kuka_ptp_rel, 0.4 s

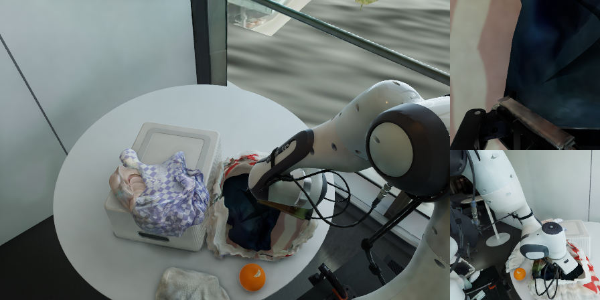R joints -35 19 26 -146 25 173 11, 479 -62 49, 19 17 -97, 71 66 25, 88. Camera 60 336 969, 56 -33 -76, -51 -86 0

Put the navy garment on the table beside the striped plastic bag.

PTP_REL {A1 14.33, A2 -3.53, A3 -14.34, A4 0.86, A5 -11.87, A6 -6.24, A7 13.31}
GRIP(87.9)
